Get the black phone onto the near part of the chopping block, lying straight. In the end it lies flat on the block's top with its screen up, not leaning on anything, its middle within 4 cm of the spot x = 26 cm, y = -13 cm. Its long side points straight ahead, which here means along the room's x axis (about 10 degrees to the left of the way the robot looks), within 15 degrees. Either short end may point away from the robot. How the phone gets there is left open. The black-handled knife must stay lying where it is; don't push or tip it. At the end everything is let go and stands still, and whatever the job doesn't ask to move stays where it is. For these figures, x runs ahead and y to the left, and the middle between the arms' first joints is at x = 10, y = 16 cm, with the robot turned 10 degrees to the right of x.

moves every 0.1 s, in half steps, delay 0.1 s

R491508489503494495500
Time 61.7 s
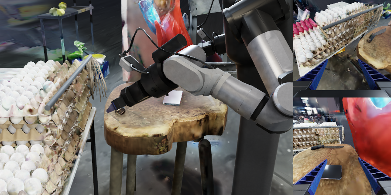C522 R538598627405528513513497599104e664548604 L475597478436558550562501579104e577572416

R479516478507488490500
R459534451516474477500
R446552430524462466500
R450554425527458465500
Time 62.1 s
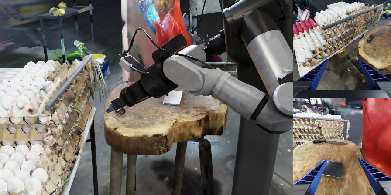C522 R533605620409540504499488599104e657546613 L475597478436558550562501579104e577572416

R458554431524458466500
R469544439524458466500
R477534452527458465500
R486526461526458462500
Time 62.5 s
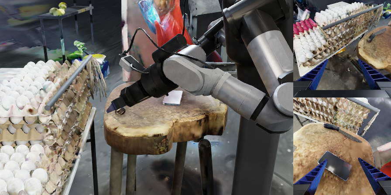C522 R525616606424564487464475590104e635540631 L475597478436558550562501579104e577572416

R490518469527458465500
R495516479527460465500
R499518484525460464500
R501518496526460467500
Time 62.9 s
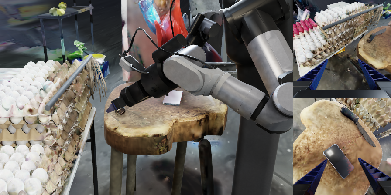C522 R526621599451586482431475568104e614537637 L475597478436558550562501579104e577572416

R502520504526460467500
R505528513525460464500
R503532520525462464500
R503538524522468469500
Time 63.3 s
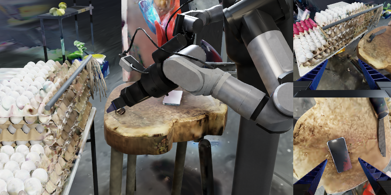C522 R528627600481598489409486538104e597542635 L475597478436558550562501579104e577572416

R501542523518472474500
R502538518513482482500
R498528513507490490500
R500514510503496495500
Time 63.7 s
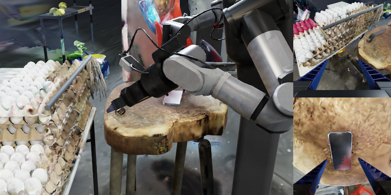C522 R528635604498600499402499520104e585547630 L475597478436558550562501579104e577572416

R500502503
hold
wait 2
R504510498502502501500
R508520496502504501500
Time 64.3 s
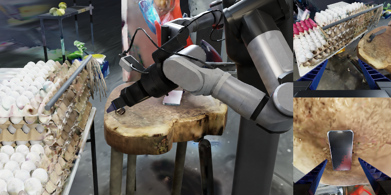C522 R528636605499600500402499519104e584548629 L475597478436558550562501579104e577572416

R509530494
R505530496
R503522500
R503516500
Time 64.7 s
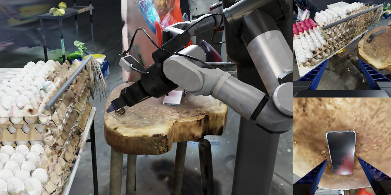C522 R529641604499600500402499520104e584550629 L475597478436558550562501579104e577572416

R502508501498500499460
R503504500500500497460
R500502500500500500460
R500502500500500500460
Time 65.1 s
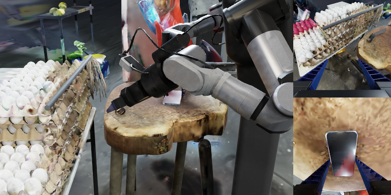C522 R529642604500600500402500520082e584551628 L475597478436558550562501579104e577572416

R500502500500500500460
R500502500500500500460
R500488500
R500476500
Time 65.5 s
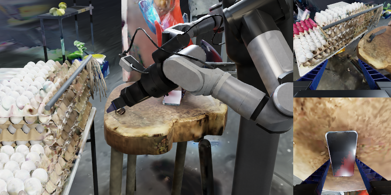C522 R530642604500600500402500520082e584551628 L475597478436558550562501579104e577572416

R501462498500506500490
R504456498500514503490
R515460496500528503490
R526468494500540500490
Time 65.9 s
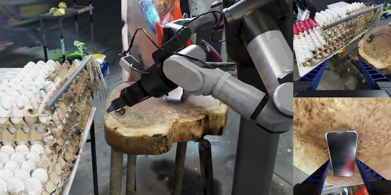C522 R531635604500600500404500529082e586548630 L475597478436558550562501579104e577572416

R537484492500548500490
R540494492499554502490
R546500491500556500490
R545498492500558500490
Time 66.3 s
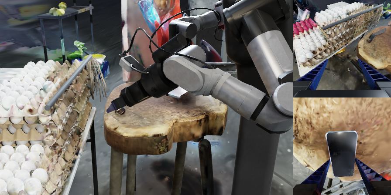C522 R539633603500600500423500564082e591548632 L475597478436558550562501579104e577572416

R543498491500556500490
R545498492500556500490
R546498491499556502490
R545496492500558500490
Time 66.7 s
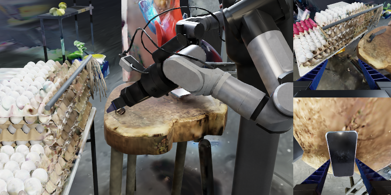C522 R549633601500600500458500591082e598549633 L475597478436558550562501579104e577572416

R543504491500558500490
R543514491500556500490
R540522492500550500490
R535522493499544502490
